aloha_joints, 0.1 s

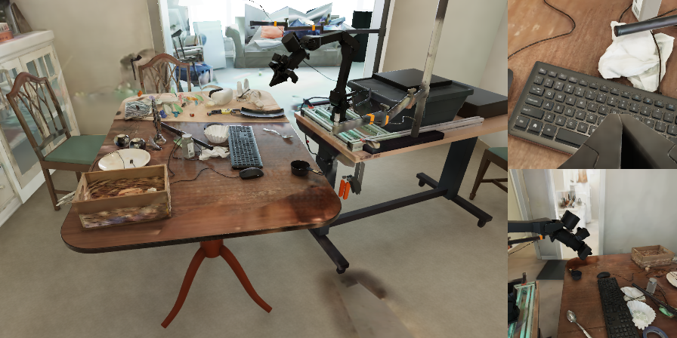R joints 9 82 75 -35 4 3, 410 49 327, 75 5 -66, 7 -100 1, 0. Camera 1007 1400 758, -31 -81 -51, -93 35 0
[0.149, 1.425, 1.312, -0.605, 0.069, 0.047, 0.00]

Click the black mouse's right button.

[0.216, 1.605, 1.370, -0.515, 0.078, 0.056, 0.00]
